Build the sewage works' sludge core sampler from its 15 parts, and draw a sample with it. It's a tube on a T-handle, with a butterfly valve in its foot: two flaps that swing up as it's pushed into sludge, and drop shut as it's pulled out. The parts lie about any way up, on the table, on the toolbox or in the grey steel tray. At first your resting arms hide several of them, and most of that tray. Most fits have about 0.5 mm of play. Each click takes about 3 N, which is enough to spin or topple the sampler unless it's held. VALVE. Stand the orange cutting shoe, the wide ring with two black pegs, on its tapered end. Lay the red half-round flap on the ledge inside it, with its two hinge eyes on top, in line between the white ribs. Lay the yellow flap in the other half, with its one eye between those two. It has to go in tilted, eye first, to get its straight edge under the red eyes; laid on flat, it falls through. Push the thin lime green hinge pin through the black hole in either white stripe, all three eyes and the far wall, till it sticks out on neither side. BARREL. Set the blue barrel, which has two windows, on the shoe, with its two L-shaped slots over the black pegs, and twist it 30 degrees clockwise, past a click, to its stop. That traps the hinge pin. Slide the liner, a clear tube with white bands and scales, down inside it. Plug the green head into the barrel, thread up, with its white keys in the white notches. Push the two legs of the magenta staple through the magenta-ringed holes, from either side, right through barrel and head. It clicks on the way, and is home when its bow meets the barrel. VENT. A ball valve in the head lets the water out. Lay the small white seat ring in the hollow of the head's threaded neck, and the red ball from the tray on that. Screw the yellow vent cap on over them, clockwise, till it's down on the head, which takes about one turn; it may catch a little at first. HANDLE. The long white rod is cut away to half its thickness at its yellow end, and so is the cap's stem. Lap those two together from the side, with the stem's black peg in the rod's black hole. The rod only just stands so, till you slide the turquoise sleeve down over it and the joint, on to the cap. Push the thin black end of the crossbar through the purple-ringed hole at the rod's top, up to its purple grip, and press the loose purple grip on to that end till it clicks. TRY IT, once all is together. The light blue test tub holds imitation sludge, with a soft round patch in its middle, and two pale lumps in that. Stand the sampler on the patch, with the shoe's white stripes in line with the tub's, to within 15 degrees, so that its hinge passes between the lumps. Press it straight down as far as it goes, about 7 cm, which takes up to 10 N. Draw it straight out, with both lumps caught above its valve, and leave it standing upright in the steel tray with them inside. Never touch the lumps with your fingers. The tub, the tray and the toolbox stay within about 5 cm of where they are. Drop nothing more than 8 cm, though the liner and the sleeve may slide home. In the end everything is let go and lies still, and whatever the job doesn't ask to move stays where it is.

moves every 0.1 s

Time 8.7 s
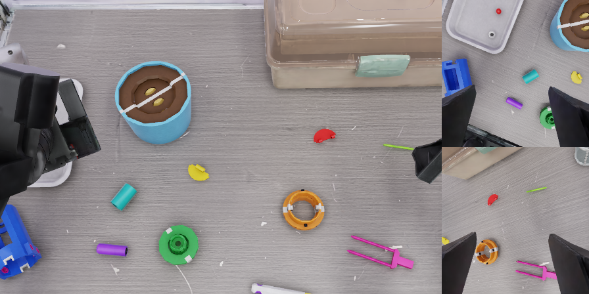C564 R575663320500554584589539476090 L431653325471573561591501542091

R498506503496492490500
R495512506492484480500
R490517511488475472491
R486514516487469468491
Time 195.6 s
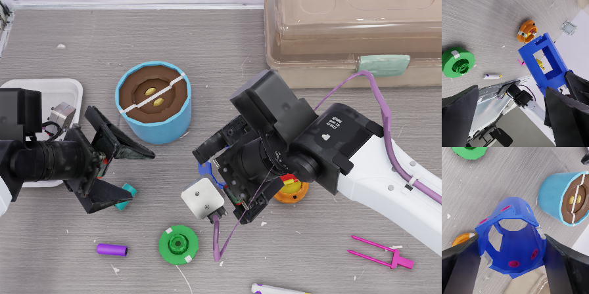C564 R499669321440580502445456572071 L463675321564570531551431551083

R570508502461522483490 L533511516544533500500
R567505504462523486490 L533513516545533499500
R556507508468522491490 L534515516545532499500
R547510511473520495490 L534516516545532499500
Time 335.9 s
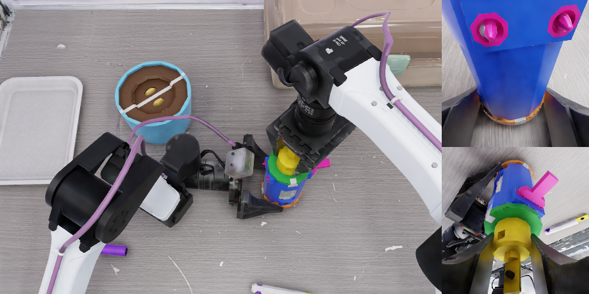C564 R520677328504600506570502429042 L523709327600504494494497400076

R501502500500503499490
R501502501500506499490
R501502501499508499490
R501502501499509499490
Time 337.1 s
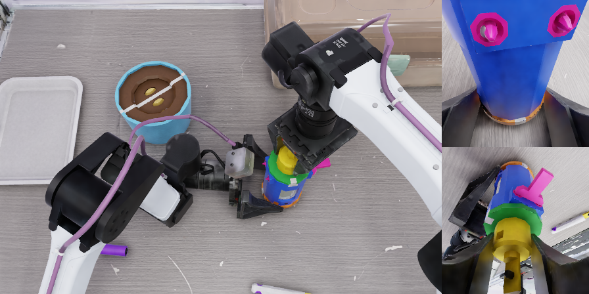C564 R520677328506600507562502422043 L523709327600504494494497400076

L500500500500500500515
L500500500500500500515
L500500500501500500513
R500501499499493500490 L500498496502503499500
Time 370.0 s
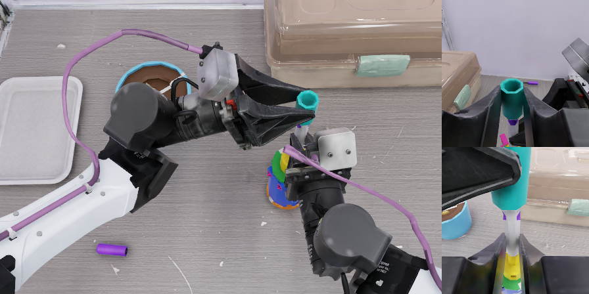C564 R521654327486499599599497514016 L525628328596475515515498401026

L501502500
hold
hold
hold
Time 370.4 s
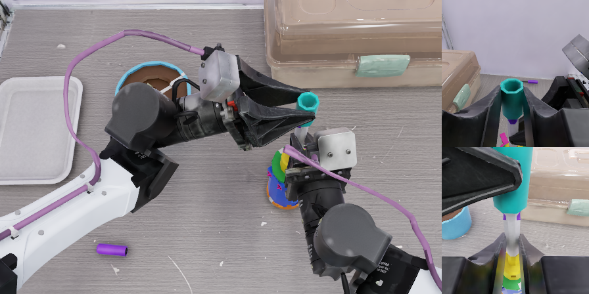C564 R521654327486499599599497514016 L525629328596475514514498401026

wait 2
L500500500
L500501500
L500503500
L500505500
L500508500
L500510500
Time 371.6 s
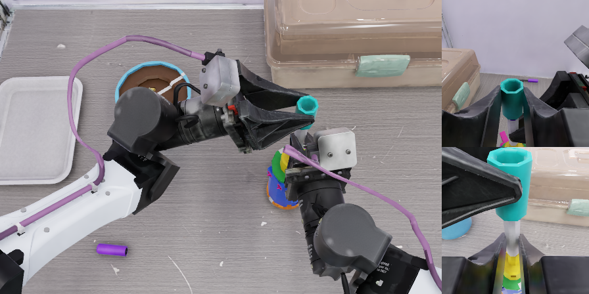C564 R521654327486499599599497514016 L525631328596475514514498401026

hold
hold
hold
hold
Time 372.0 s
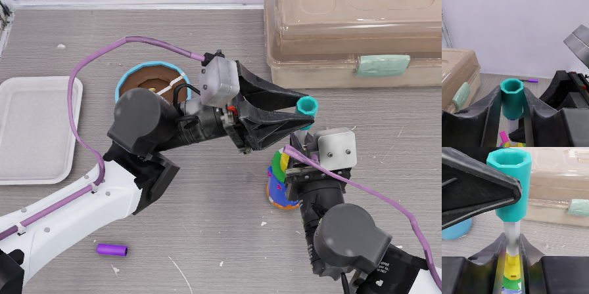C564 R521654327486499599599497514016 L525632327596475514514498401026

hold
hold
L500500500499500500519
L500500500499500500519
L500500500499500500517
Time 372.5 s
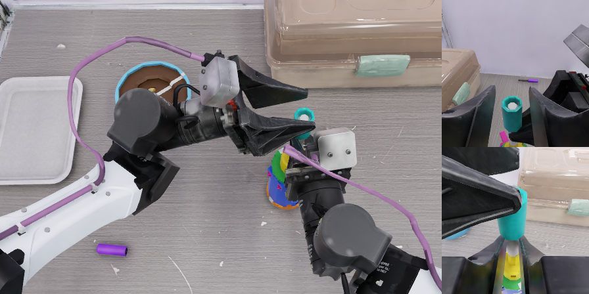C564 R521654327486499599599497514016 L525632327596475514514498401043

hold
hold
hold
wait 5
R500500500500500501534
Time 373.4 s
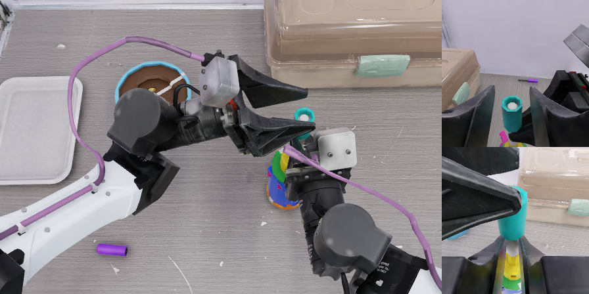C564 R521654327486499599599497514018 L525632327596475514514498401044

R500500500500500501534
R500500500500500500530
hold
hold
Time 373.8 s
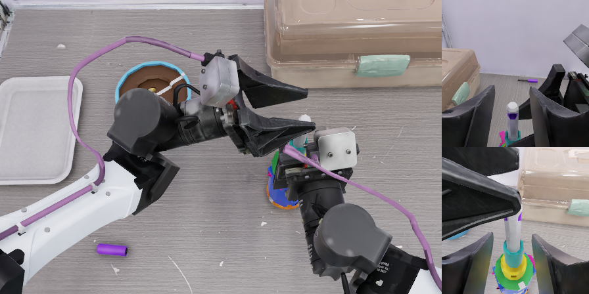C564 R521654327486499599599497514049 L525632327596475514514498401044

hold
hold
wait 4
R505501490500502500500
R510502481500504499500
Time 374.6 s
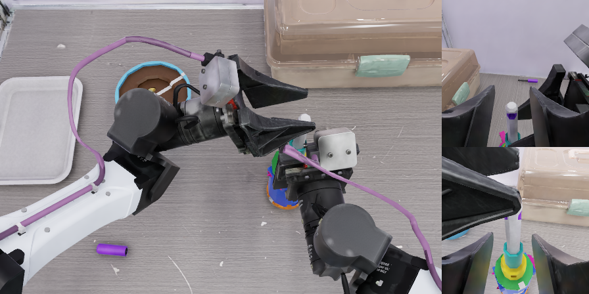C564 R521653326486499599599498514049 L525632327596475514514498401044

R511503471499503499500
R512507466499502497500
R524517477497502492500
R533526489495502487500
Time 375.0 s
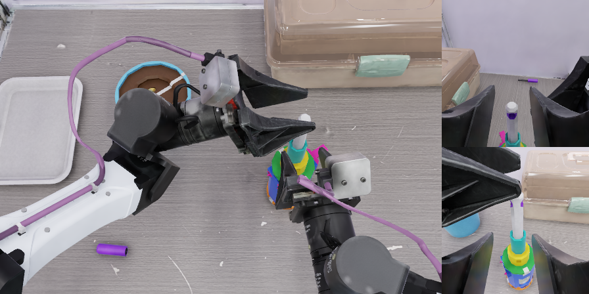C564 R522650317485496599599501515049 L525632327596475514514497401044

R551539497491499478495 L501512501501499503500
R563549499488494470495 L502523502501498505500
R568560496483487465495 L503535503500498507500
R563568490478481462500 L504542503500498508500
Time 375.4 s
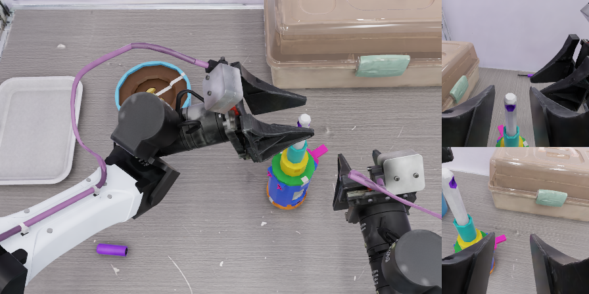C564 R544654319488503599598487512045 L525637327596479515515496401044

R557571489473480466500 L505543504500498508500
R552574488469481471500 L505542504500498507500
R550570491469485481500 L503536503501499505500
R546563493470487490500 L502531502501500504500
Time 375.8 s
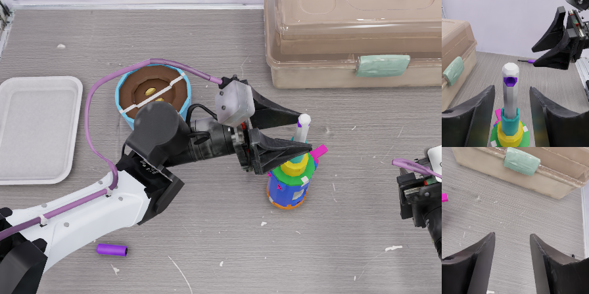C564 R569667318491528596593469518044 L526650327598487517516493402044

R546550497476490500500 L501519502
R546540502481491508500 L501507502504500500500
R552533503490495513500 L500498501506500498463
R556528504497497515500 L500496501506500498463
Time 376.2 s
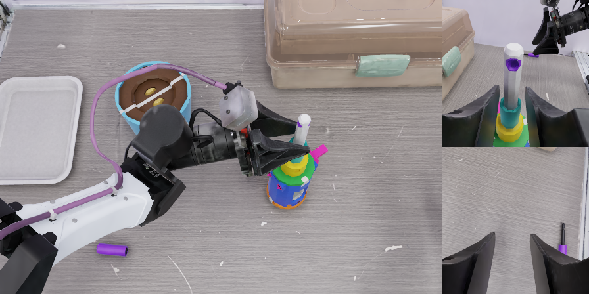C564 R593681318497548587597481514044 L526654328598489518517492402024

R561526498502503513500 L500496501506500498475
R564524495506508509500 L500497500505501499492
R566524488507512505500 L500497499505501499492
R567525484507516502500 L500497499504501499492
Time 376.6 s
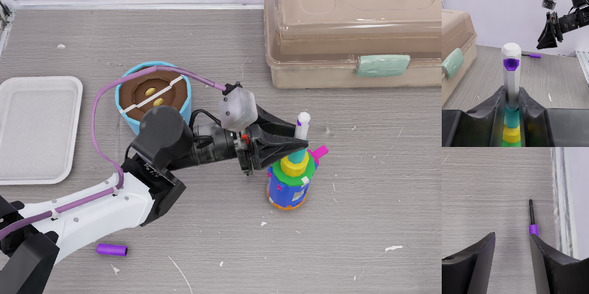C564 R619690314509548587600492494044 L526654328598488518517494402016

R545536486503512504500 L500497500503501499490
R523544492500507506500 L500497500
R502534498500500505500 L500497500
R494520500501498504500 L499497501
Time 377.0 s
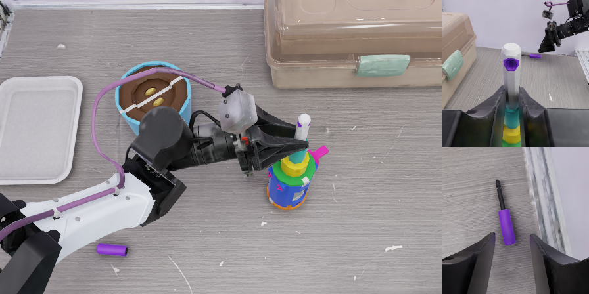C564 R629701310516550585599496484044 L526654328598488517516495401016

R493506500502498501500 L499497501
R493502500502498501500 L499497501
R490505499501498503500 L500497501
R489506498501498503500 L500497501
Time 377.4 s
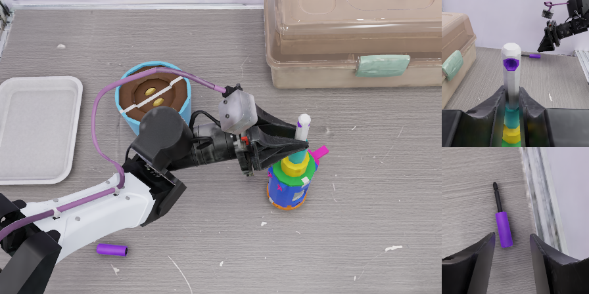C564 R629700311517548586599495484044 L526654328598488516516495401016

R490506498500498503500 L500497501
R492505498500498503500 L500497501
R496501500 L500497501
R497500500 L500497500
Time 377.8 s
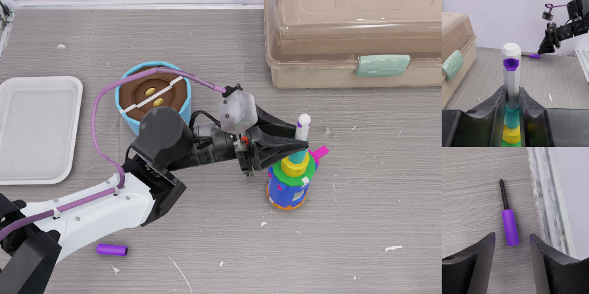C564 R627701311514548587599497485044 L526654328598488516516495401016

L500497500
L500497500
L500497500
L500497500
L500497500
L500497500
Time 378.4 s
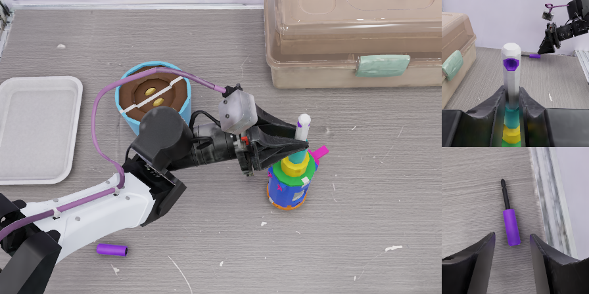C564 R627702310514548586599498486044 L526654328598488516516495401016

L500498500
L500497500
L500497500
L500498500
R505502504501501498500 L501497496501505499490
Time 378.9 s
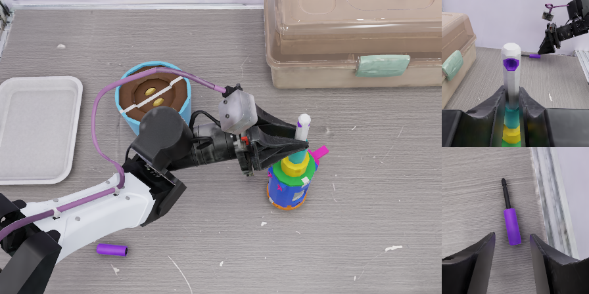C564 R627702310513549586599498486044 L527654328598488516516495401016

R508505509502502496500 L501497491500511499490
R507512511502502496500 L501496490501517499490
R505519512501502498500 L500497490500521499490
R504519510 L499497493500522499490
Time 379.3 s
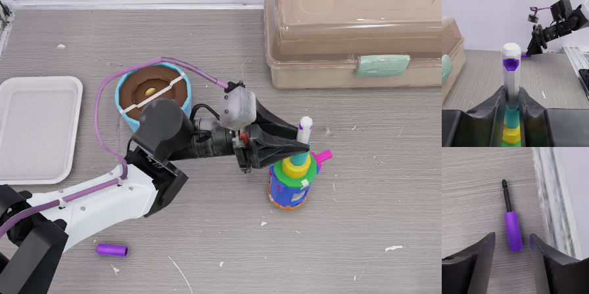C564 R627706313513548587599499486044 L527654326599487504503496400016

R506515508500502498500 L498497493500522500490
R506510507500502497500 L499496494500520500490
R505510506500502497500 L499496496500517499490
R504509505 L499497500500511499490
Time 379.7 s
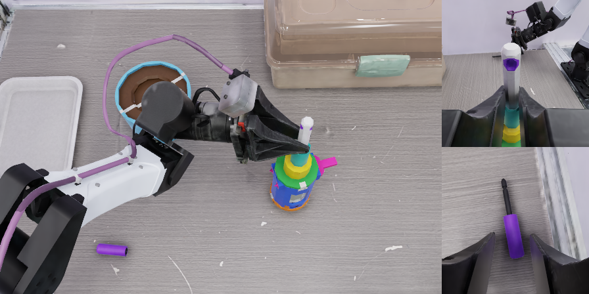C564 R627709314513548587599499486044 L527654325598487485485496401016

R503509503499502498500 L499497503500506499490
R504507502 L498497503500503499490
R504506502499502499500 L498497503
R503506501 L498497504
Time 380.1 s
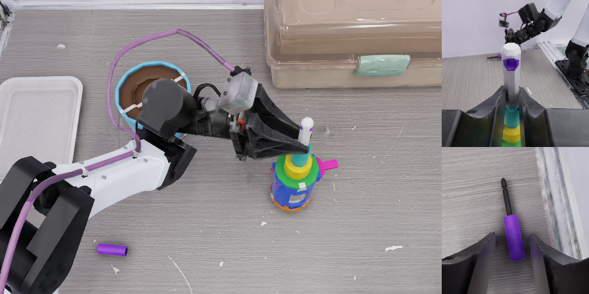C564 R627710315513548587599499486044 L527654325597487480480496402016

R503506501 L499497505
R503505501 L499497506
R503504501 L499497505
R503504501 L499497504
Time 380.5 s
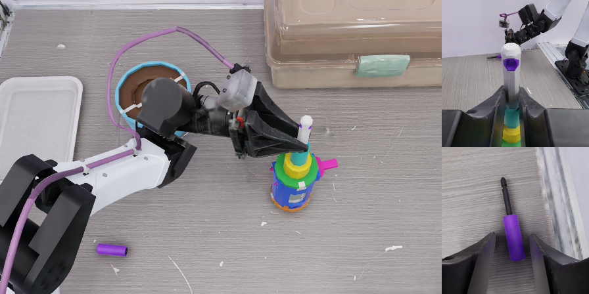C564 R627710315513548587599499486044 L527654326597487481480495402016

R503504501 L500497502
R502502501 L500498502
R502501500 L500497502
L500497502
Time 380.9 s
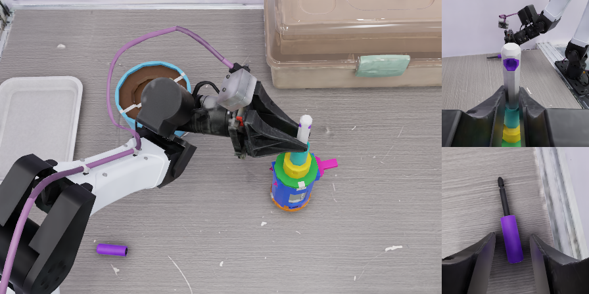C564 R627711315514548586599498485044 L527654326597487481480495402016

L500497501
L500498501
L501498501
L501498501
L500498501
L500498501
R499500500500499500463 L500498501
R499500500500499500463 L501498501
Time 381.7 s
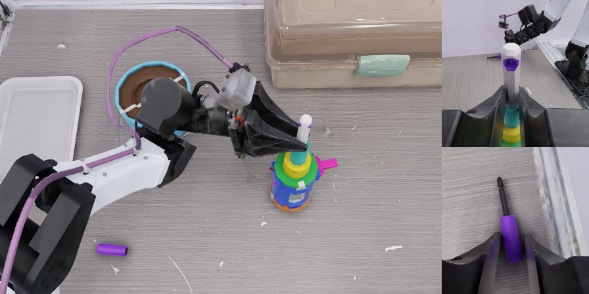C564 R628711315515548586599498484026 L527654326597487481480495402016

R499500500500499500475 L501498501
R499501499499500500490 L500498501
R499501499499500500490 L500498501
R499501499499500500490 L501498501
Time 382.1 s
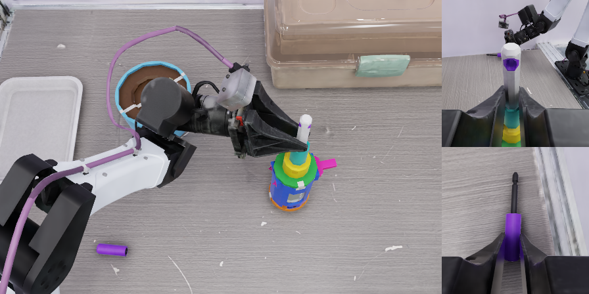C564 R628711315515548586599498485018 L527654326597487481480495402016

L500498501
L500498501
hold
hold
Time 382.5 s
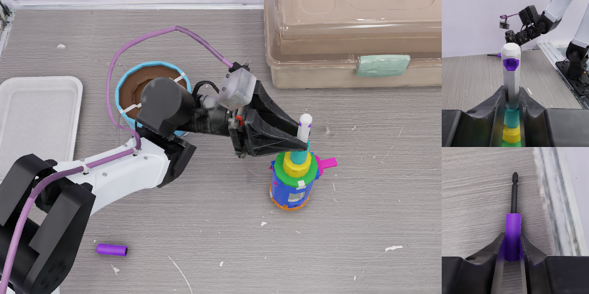C564 R627711315514548586599498485018 L527654326597486481480495402016

hold
hold
hold
hold
hold
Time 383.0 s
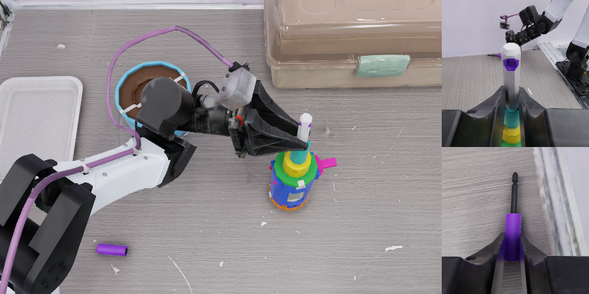C564 R627711315515549586599498485018 L527653326597486481481495402016

hold
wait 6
R491495495497498504490
R483489489493497507490
R467474489493488504490
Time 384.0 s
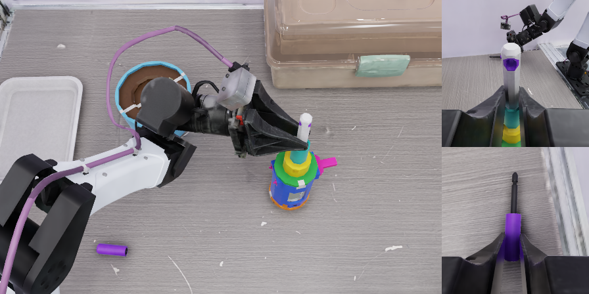C564 R624710312512553584599500486018 L527653326597486481481495402016

R457459493495480498490
R448447500499471492490
R440443502501465490490
R435444502502461491490
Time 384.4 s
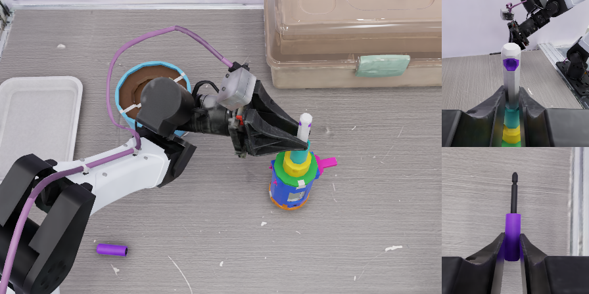C564 R611694312497554584599489511018 L527653326597486481481495402016

R433445501503459491490
R433445500505458491490
R433443500507457491490
R433442500509456492490
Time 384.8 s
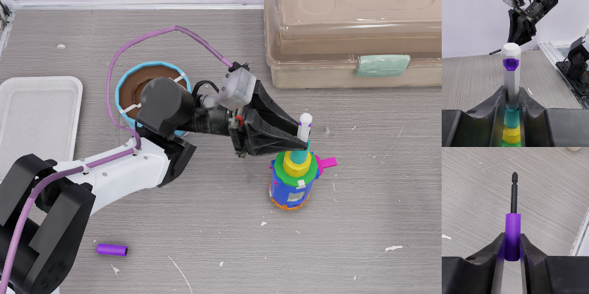C564 R593678313471554579584476548018 L527653326597486481481495402016

R433440500510455493490
R433440500511455494490
R433441499511455495490
R435442501512456497490
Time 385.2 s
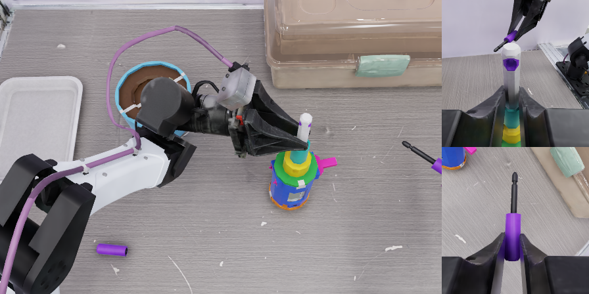C564 R575661314445553564553462576018 L527653326597486481481495402016

R436443502512458498490
R439446507512464500490
R440449511512470501490
R446465509508479503490
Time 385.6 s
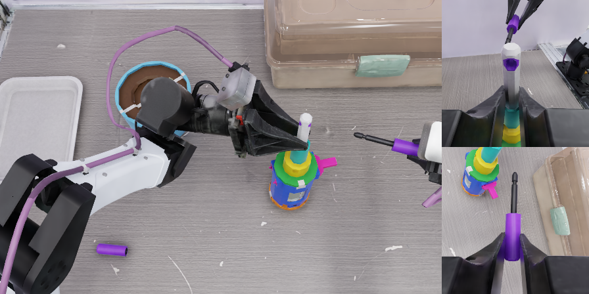C564 R557647317427551545520452585018 L527653326597486481481495402016

R451478506505487504490
R469488506503494504490
R485490509502500504490
R497491512502503503490
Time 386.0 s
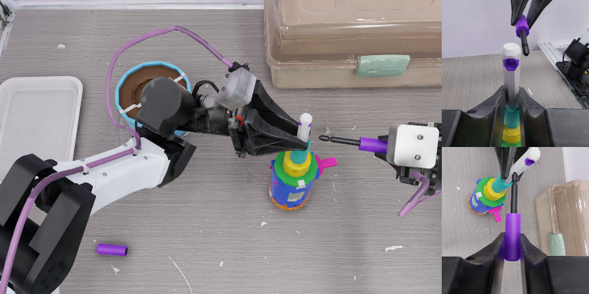C564 R547644317422549538511451586018 L527653326597486481481495402016

R500493510502503503490
R499493509502502503490
R499493509502501503490
R499494507501501503490
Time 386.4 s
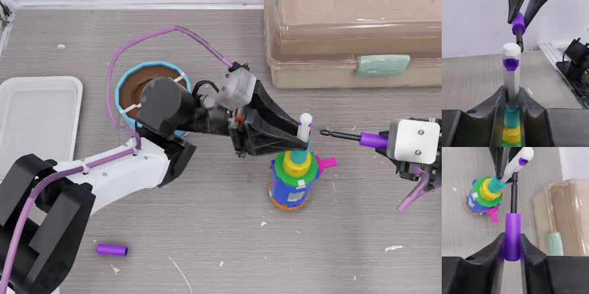C564 R547644318422548540513450586018 L527653326597486481481495402016

R499496505
R499497504
R499498502
R498498500
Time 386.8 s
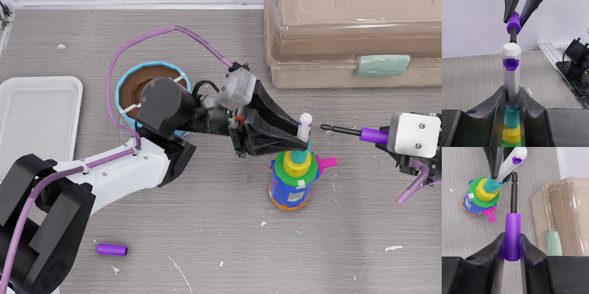C564 R548643320422547542515450585018 L527653326597486481481495402016

R498497499
R498497498
R498497498
R499498499
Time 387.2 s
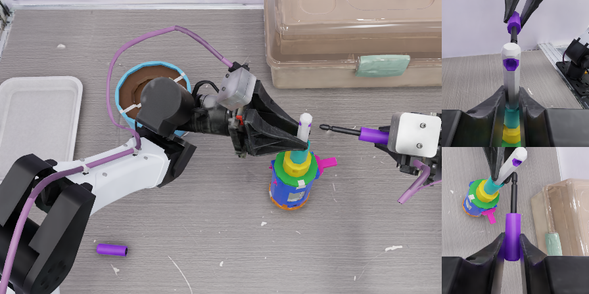C564 R547643319422547541515450585018 L527653326597486481481495402016

R499498499
hold
hold
hold
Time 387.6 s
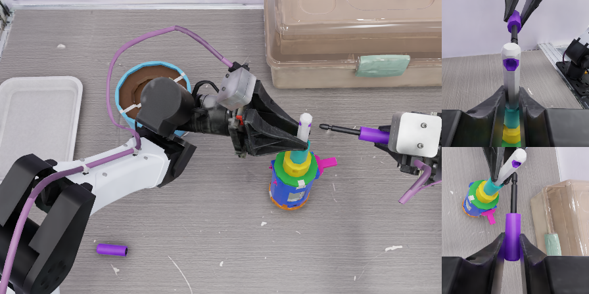C564 R547643319421546541515450585018 L527653326597486481481495402016

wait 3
R499501501500502498490
R498500504499505498490
R494499503499505497490
R493498503500504497490
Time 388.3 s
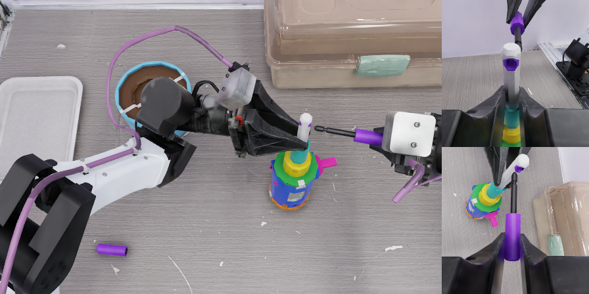C564 R545643319421547540515452586018 L527653326597486481481495402016

R497498504502504497490
R501499506502504497490
R504499506502504497490
R504500506502504498490
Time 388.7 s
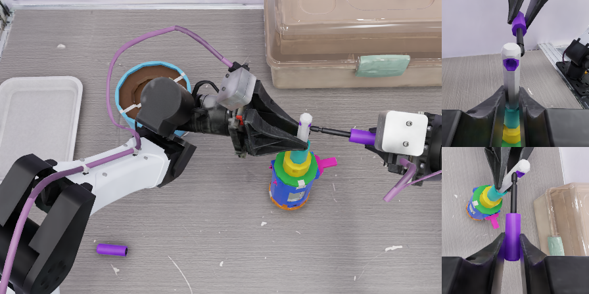C564 R544642319422548540515452586018 L527653326597486481481495402016

R503499505502503498490
R503500505502503498490
R503500504502503498490
R502500503502502499490
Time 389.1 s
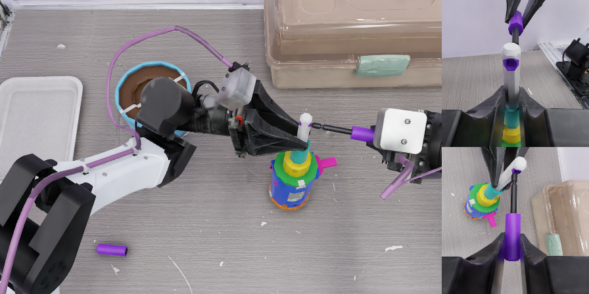C564 R544642320424549542516451586018 L527653326597486481481495402016

hold
hold
hold
R500502498
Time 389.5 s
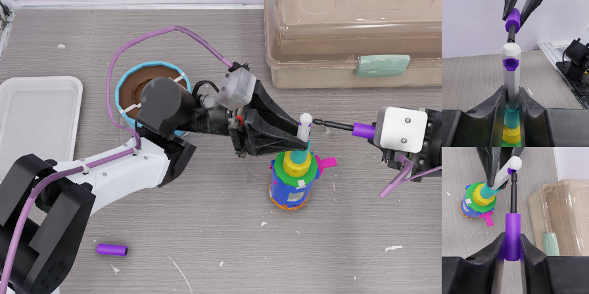C564 R545641320424548544517449584018 L527653326597486481481495402016

R499503498
R500504499
R500504499
R500504499
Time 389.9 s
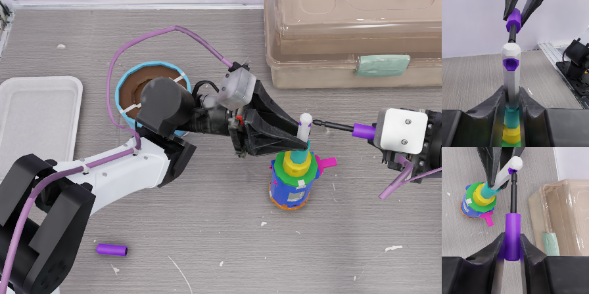C564 R545642320424548544517449584018 L527653326597486481481495402016

R500502499
R500502499
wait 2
R498500501
R496500502
R494500502
